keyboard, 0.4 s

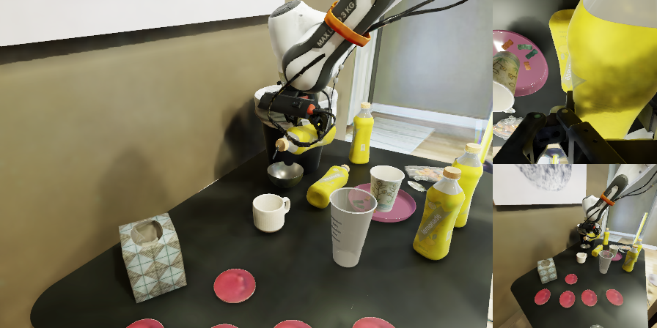R 162 336 809, 25 93 28, -74 0 68, 61. Camera 564, -2 46 89, 100 5 0

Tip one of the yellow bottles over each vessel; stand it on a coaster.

> a18 f13 s10 i11 l10 x39
